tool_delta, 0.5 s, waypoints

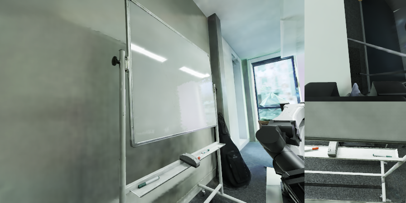R 358 251 294, -10 58 -81, -56 -71 -44, 15. Camera 392, 0 -10 100, 100 3 0

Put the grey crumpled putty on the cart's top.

R555468519511518485497
